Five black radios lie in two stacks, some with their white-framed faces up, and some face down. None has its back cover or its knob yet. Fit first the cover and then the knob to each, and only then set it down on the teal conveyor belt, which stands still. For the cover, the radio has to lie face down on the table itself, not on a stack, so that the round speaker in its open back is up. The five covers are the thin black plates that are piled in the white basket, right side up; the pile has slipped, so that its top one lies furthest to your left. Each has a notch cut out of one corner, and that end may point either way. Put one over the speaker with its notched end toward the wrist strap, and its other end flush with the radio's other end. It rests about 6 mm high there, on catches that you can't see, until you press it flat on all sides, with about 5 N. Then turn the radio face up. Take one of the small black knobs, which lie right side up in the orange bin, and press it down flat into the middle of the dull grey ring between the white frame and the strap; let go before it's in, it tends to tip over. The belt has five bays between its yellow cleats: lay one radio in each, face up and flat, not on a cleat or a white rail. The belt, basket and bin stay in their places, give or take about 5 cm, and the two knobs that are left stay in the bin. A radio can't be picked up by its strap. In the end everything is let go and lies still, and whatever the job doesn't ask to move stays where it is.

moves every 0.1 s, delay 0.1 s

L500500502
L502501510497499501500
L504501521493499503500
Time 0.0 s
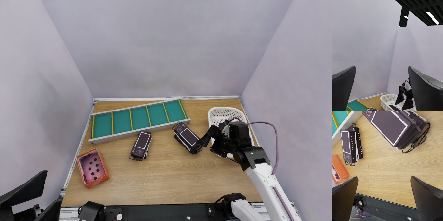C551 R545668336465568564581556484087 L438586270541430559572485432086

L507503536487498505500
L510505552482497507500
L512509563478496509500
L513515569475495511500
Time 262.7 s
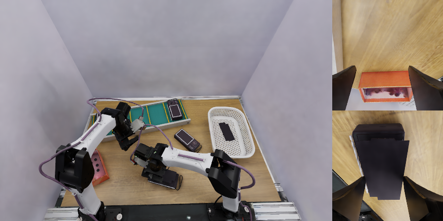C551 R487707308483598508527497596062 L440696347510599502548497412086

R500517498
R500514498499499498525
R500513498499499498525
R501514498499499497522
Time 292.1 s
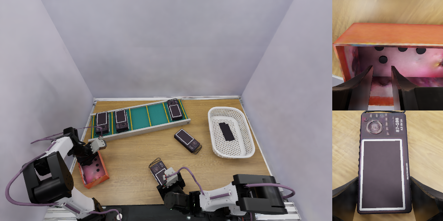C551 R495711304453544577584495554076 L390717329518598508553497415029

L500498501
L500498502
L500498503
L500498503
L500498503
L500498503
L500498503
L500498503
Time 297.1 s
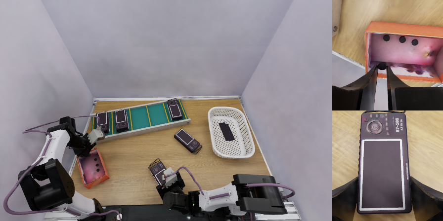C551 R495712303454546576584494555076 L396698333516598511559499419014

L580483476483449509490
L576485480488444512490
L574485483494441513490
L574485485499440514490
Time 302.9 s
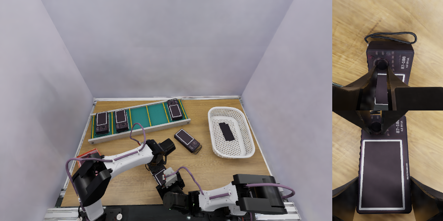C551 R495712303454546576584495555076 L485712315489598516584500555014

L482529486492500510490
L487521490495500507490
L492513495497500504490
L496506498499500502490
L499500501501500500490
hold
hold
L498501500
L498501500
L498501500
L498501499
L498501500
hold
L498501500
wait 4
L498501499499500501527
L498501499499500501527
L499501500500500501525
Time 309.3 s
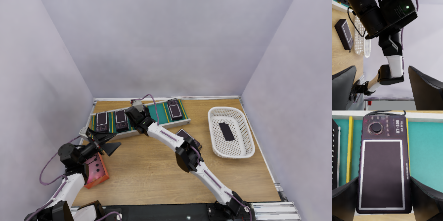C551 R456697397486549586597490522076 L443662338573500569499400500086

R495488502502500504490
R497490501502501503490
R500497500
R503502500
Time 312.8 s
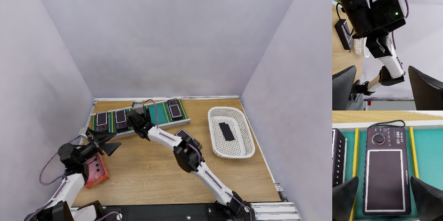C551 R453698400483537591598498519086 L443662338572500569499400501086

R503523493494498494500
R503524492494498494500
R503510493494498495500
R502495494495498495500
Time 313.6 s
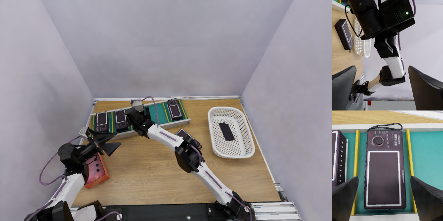C551 R454693399484540590598495520086 L443662338572500569499400501086

R557458486486489488500
R576480484478486481500
R593510483471484477500
R598536478466482475500
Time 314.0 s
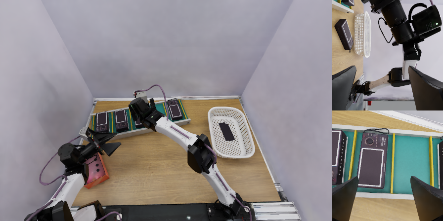C551 R467675394480548585595489529086 L443662338572500569499400501086

R595550467463480478500
R587546458463478483500
R582536453465478491500
R580526452468478497500
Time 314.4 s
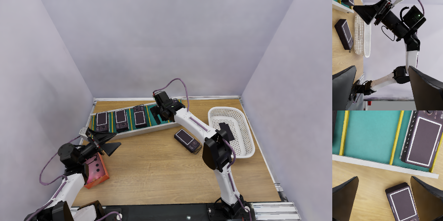C551 R498687388484576562587481546086 L443662338572500569499400501086

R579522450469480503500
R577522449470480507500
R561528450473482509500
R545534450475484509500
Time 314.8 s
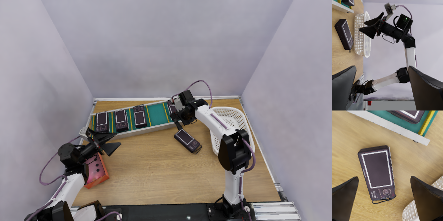C551 R525692376478590537579494560086 L443662338572500569499400501086

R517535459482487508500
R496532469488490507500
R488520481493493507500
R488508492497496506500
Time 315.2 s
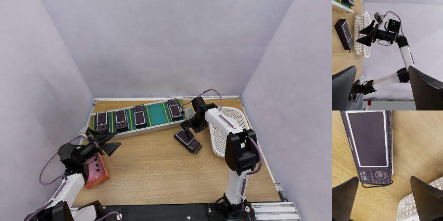C551 R535703365473594519574507567086 L443662338572500569499400501086

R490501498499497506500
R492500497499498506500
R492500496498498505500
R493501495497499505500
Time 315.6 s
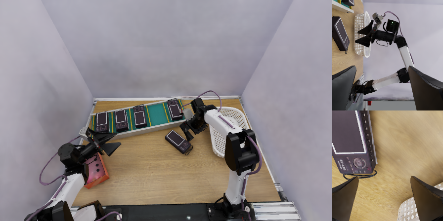C551 R534703365471594519572508568086 L443662338572500569499400501086

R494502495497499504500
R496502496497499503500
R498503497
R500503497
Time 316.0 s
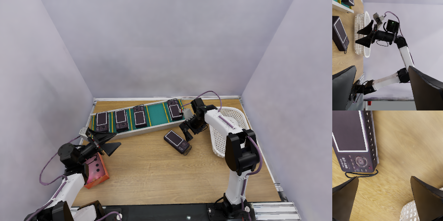C551 R532703364467593518571512569086 L443662338572500569499400501086

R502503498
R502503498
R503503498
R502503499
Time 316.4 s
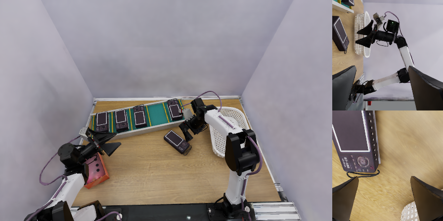C551 R532703364466593517571513569086 L443662338572500569499400501086

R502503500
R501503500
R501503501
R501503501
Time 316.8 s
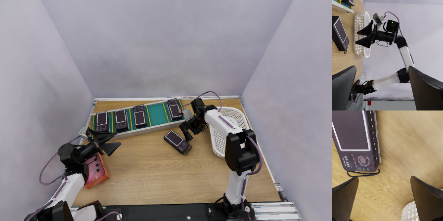C551 R532703363466593517571513569086 L443662338572500569499400501086

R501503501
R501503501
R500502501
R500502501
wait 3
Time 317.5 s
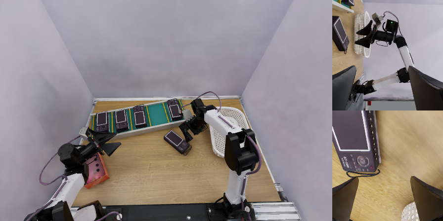C551 R532704363467593516571513569086 L443662338572500569499400501086

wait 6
R488499501501499499500
R476499500
R463499499501497499500
R455499497500497500500
R462500498
R473500498500501500500
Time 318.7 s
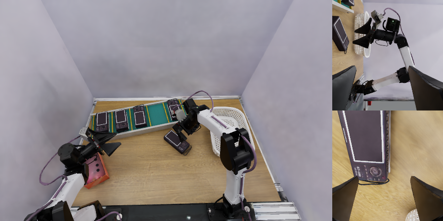C551 R521703363466593516566512574086 L443662338572500569499400501086

R485507496
R489514494
R492513496
R494513495
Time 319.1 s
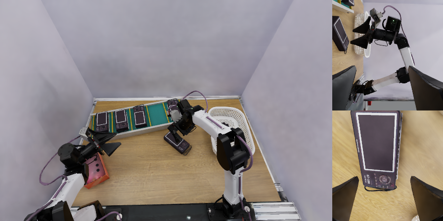C551 R516704362467593516566511574086 L443662338572500569499400501086

R497508497
R498507498
R498507497
R498507496
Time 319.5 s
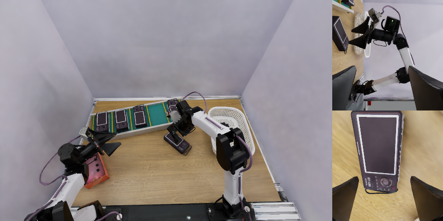C551 R516705362467593516567511574086 L443662338572500569499400501086

R498506496
R499504497
hold
hold
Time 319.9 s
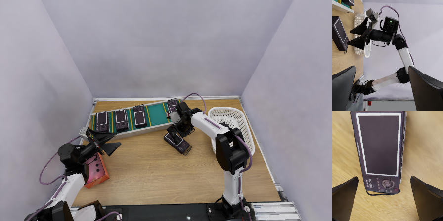C551 R515707361467593516568512573086 L443662338572500569499400501086

hold
hold
hold
R498506497
R495512494
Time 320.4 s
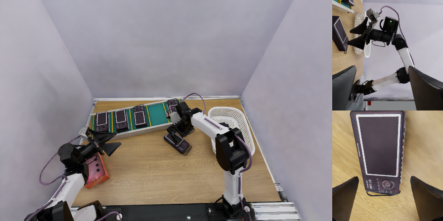C551 R515707362467593516568511573086 L443662338572500569499400501086

R493516493
R491515493
R492511499
R495510502
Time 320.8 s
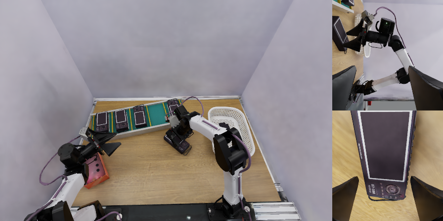C551 R514712358468594514568512573086 L443662338572500569499400501086

R497508504505500497500
R498509504508500494500
R499509503509500492500
R499506504510500492500
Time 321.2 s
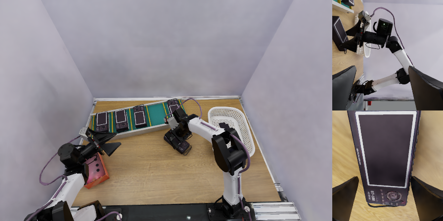C551 R513715358471594518568507573086 L443662338572500569499400501086

R500500505508501495500
R500496506506501498500
R500493506504501500500
R499492505503501500500
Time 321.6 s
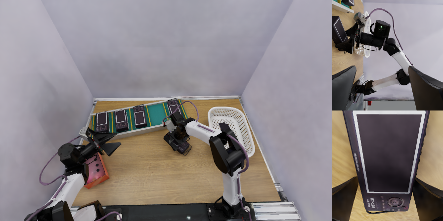C551 R513718358476595522567500574086 L443662338572500569499400501086

R499492504503501501475
R499492504502500501475
R499492503502500501482
R498492503502500501486
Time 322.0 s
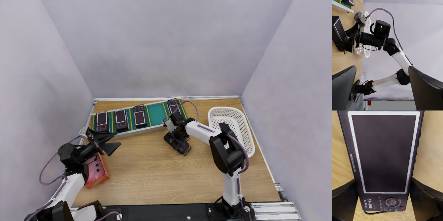C551 R514718358477595523568498573076 L443662338572500569499400501086

R498492503502500501486
R498492503502500501486
R498493503
R498493503
R498493503
R498493503
R498493503
R498493502
R499495502
R499497502
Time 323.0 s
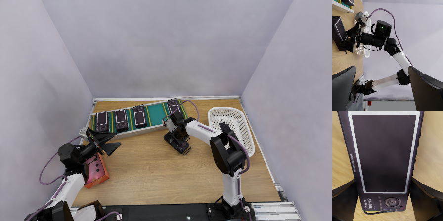C551 R513717359477594524568498573076 L443662338572500569499400501086

hold
hold
hold
R499481501
R500463500
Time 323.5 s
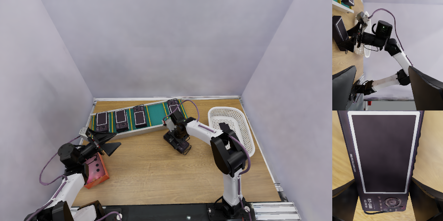C551 R513716359476594525568498573076 L443662338572500569499400501086

R495437497499504508490
R491419492498509516490
R483426482495517530490
R476442473491523543490
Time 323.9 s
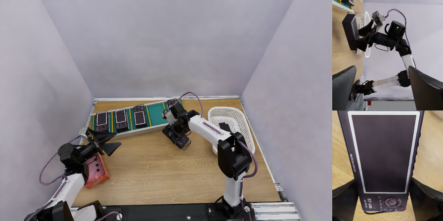C551 R511698360470591529571501570076 L443662338572500569499400501086

R472462467485525551490
R469476467480525556490
R462475470477520560490 L515500501500505500500
R457466472477515565490 L530500502500509500500
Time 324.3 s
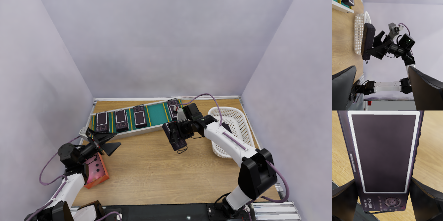C551 R508683350443576532579539548076 L443662338572500569499400501086

R458452467475506566490 L553500502500515500500
R461441462474499567490 L567499504500519500500
R468436458475490561490 L571496505502519500500
R475436453476483555490 L570495506503517500500
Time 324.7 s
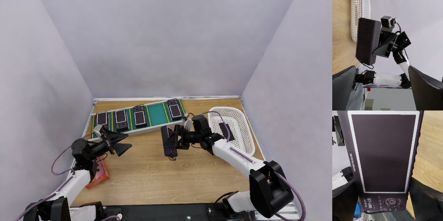C551 R500676340415545527551584519076 L460664336584502554499400504086

R484444456481481545490 L560494508504512500500
R490451460486481536490 L553494510504507499500
R495465470493484525490 L538493513504502499500
R498480479497487515490 L528493514504499499500
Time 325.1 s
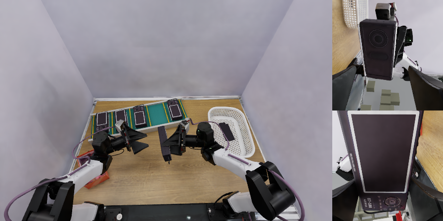C551 R496663332402512515513599502076 L480664336592502538500400504086

R500495488499492507490 L515493512504497499500
R501506493499495503490 L508493509504497499500
R500512496499496501490 L504493506503498499500
R500514497499497501490 L503494505
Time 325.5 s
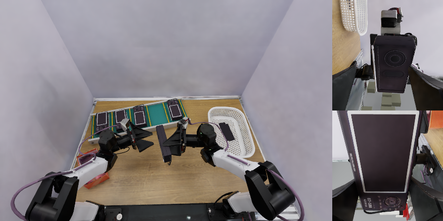C551 R495656329400503508503600502076 L484664338592502539500400503086

R500513498 L504495504
R501508498 L503495503
L502497502
R500496500503500501490
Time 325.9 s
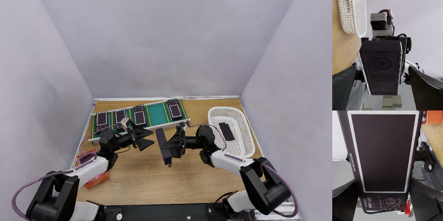C551 R495661328400503506503600499076 L485663340592501540500400501086

R500498501
hold
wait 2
L509500495500501500500
L518500490500503500500
